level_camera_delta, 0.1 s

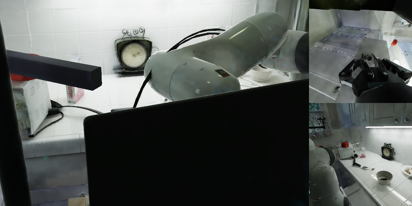R 276 798 999, -92 28 28, -31 -95 -6, 30. Camera 648, 0 43 90, 100 0 0

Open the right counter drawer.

R504499477499497501470
